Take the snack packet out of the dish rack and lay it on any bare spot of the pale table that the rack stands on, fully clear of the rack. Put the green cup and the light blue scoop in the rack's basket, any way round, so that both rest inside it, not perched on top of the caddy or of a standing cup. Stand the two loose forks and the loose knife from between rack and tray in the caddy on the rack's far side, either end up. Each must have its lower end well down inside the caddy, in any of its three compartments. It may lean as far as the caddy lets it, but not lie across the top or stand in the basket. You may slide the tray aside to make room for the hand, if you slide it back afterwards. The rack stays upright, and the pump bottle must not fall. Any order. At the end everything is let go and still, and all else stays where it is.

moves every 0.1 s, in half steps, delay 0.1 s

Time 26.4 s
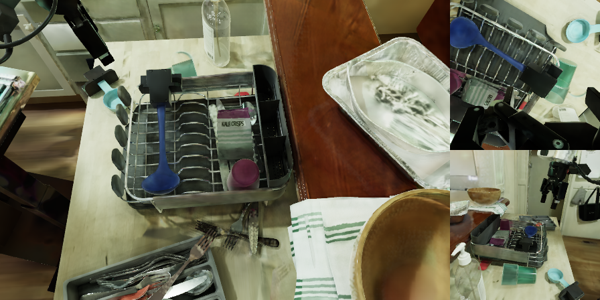C562 R444615362516599506443504582084e320514353

R666576478478412490500
R666578478478412490500
R667578476478412490500
R669578475478412488500
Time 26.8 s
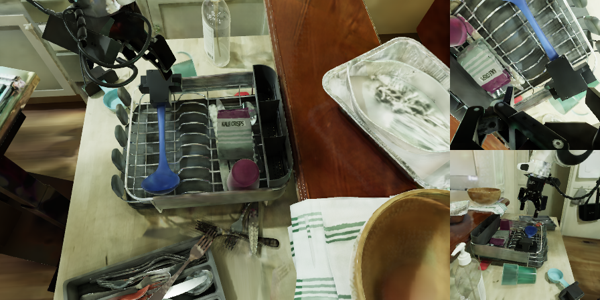C562 R463625360518598503417513554084e340518352

R670578473478412488500
R653568473480422489500
R638558477484432492500
R599532484489456493500
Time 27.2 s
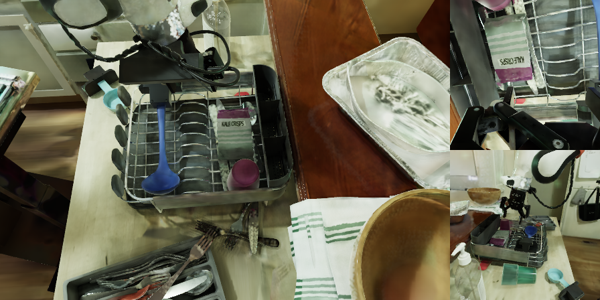C562 R486639357522598502403521508084e361530350

R565510490495474495500
R539494493497486495500
R522486493497492497500
R514486493499494498500
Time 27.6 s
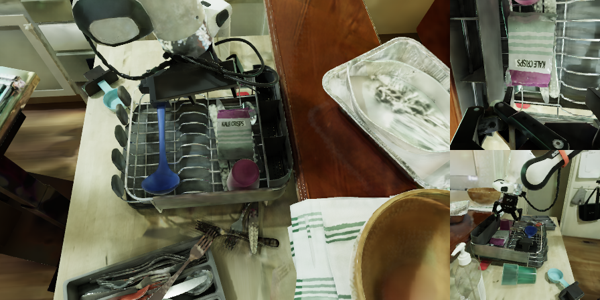C562 R494643356523597502403523494084e369536349

R510488494
R508494494
R503498495
hold
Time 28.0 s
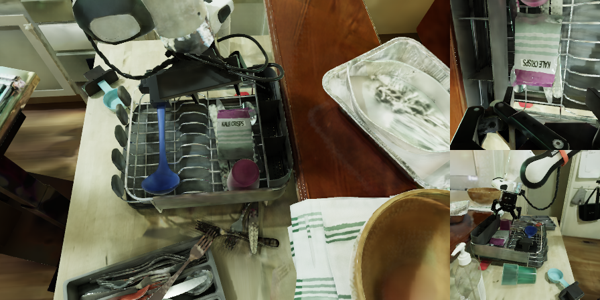C562 R496642355524597502403525492084e369536348

hold
hold
hold
hold
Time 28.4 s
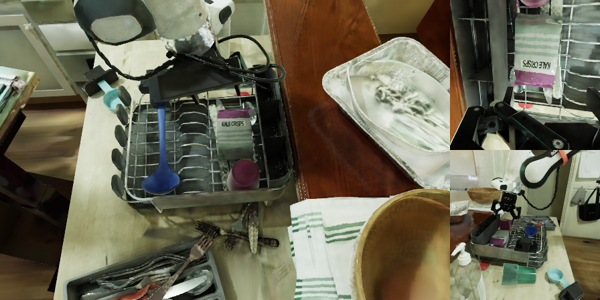C562 R496642355524597502403524492084e369536348

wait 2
R508534500499500498500
R517568498499500496500
R531612500500500492500
R544644499501500488500
R544632497501502488500
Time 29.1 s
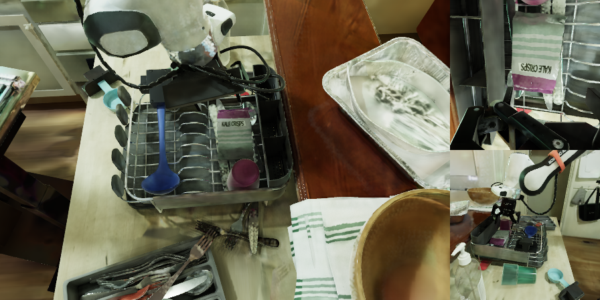C562 R497651355524597502404525491084e373540347

R542608496501502488500
R540576496499502487500
R540554498500502485500
R530530497499504489500
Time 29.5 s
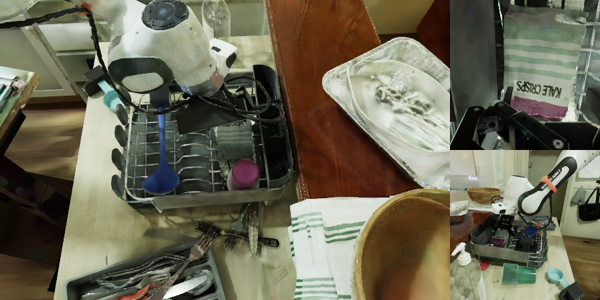C562 R501668355527596503404528491084e380550346

R521514497498504491500
R507502496497504503500
R495498497497504514500
R486498497497504522500
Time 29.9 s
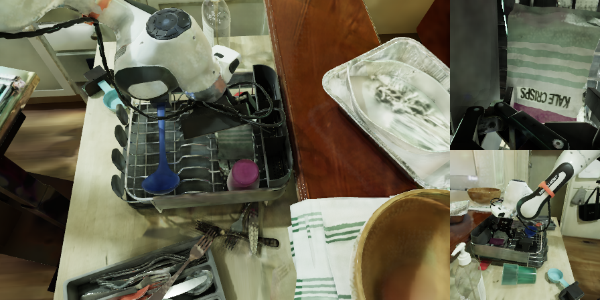C562 R503672355529596504405529491084e382553346

R482500498496504526500
R481500501496502530500
R481500503496502532500
R484498506496502532500
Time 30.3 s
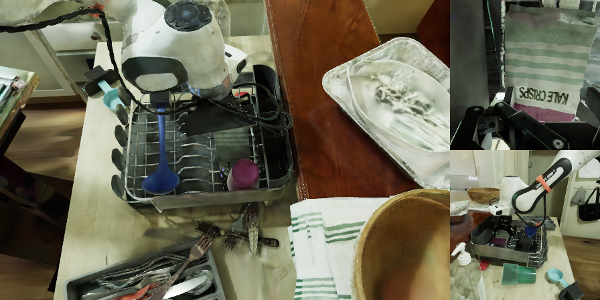C562 R500671354514599502402515490084e383554346

R486498507496502532500
R496500509497502522500
R504504509499502512500
R508508508
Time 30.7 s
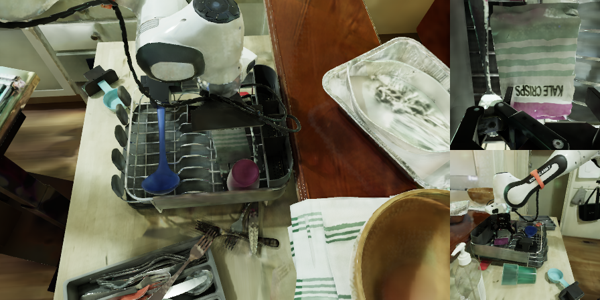C562 R496669353500600500400500490084e385557347

R506508508
R504506509
R503504511
R502504509
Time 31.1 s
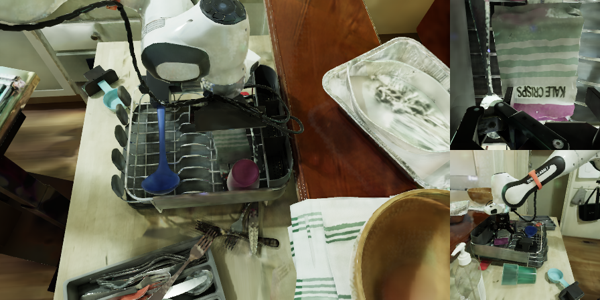C562 R497670353498600500400498490084e386560347

R500504506
R499502504
hold
hold
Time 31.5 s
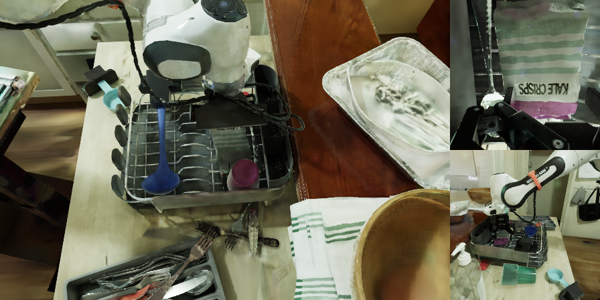C562 R497670354498600500401498490084e386560348

hold
hold
hold
hold
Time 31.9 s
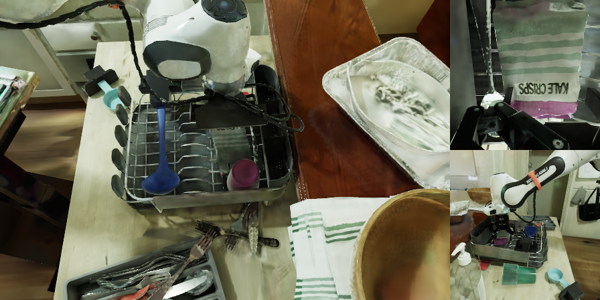C562 R497670354498600500400498491084e386560348

hold
R506504500501500490500
R514506502502500478500
R518510501502500469500
R511508499502500469500
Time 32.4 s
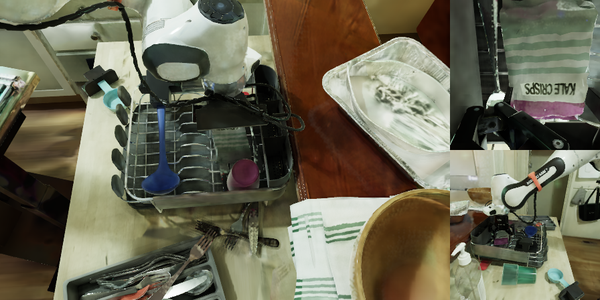C562 R499671355501600500400501491084e386560348

R500504498502500478500
R495498497502500486500
R486490497500500500500
R481482495499500510500
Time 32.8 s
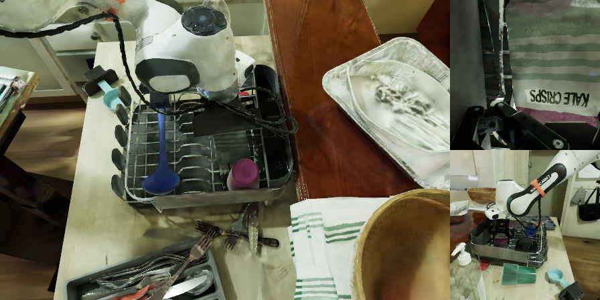C562 R502676355512599501401512492084e386559348

R476480496498498516500
R478476497497498520500
R488478499498498514500
R498484501500498508500
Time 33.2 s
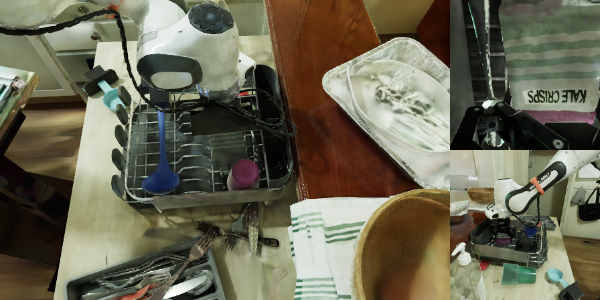C562 R498674354503600500400503492084e386559348

R503492503500498502460
R506498501500498500460
R508498502500498500460
R505500503500498500460
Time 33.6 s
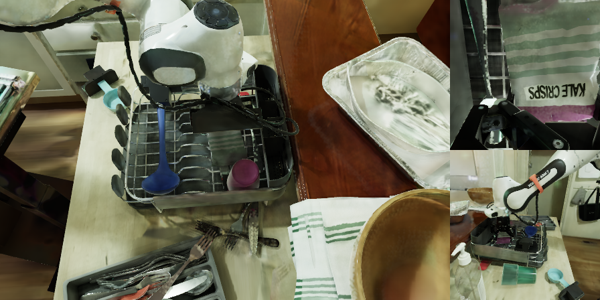C562 R497673354501600500400501492078e386559348

R505498503500498500460
R503498503500498498460
R502498500
hold
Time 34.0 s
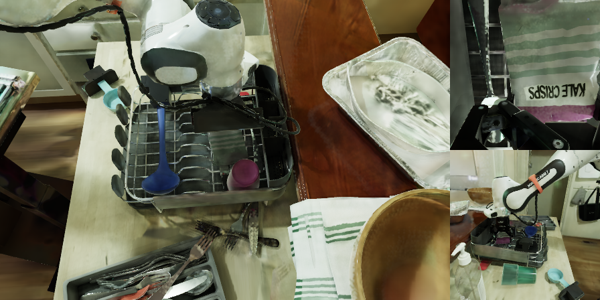C562 R498673355501600500400501492078e386560348

hold
R501498496
R501498496
R501500494
R501500496
R501500496
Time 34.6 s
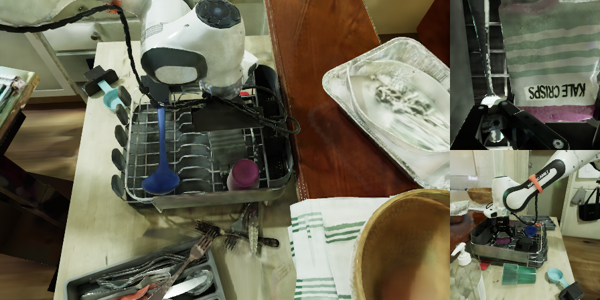C562 R498673355501600500400501492078e386560348

hold
hold
hold
hold
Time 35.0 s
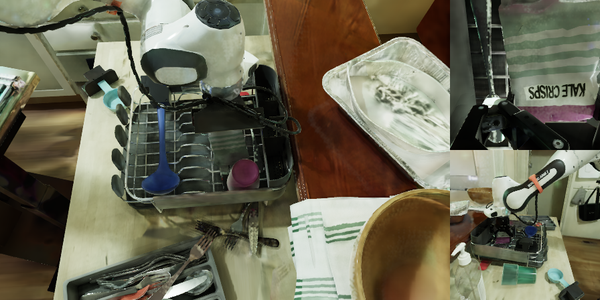C562 R498673354501600500400502491078e386560348

hold
R496466501
R496432499
R494376499
R488330497
R470308513499510504490
R456304528500520506490
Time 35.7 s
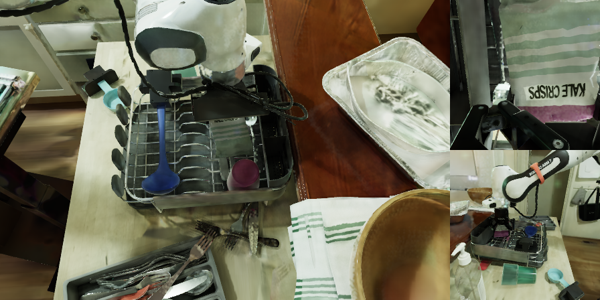C562 R499659354504600500400504491078e383554348

R427358570500546506490
R403416605502568507490
R384474632502584507490
R375504642502590507490
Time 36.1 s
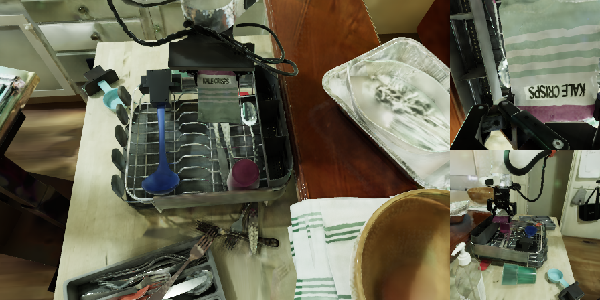C562 R493637364503600499401503512078e375542351

R379514636503594505490
R381512627503596503490
R383508619502598500490
R386504617502598500490
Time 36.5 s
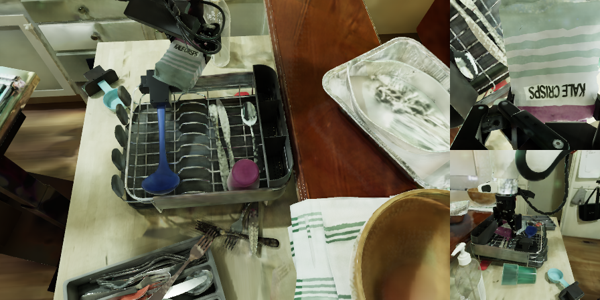C562 R478641387500600499415501553078e367535359

R388502618502598499490
R389500620502598499490
R389504620504598501490
R391510621504598501490
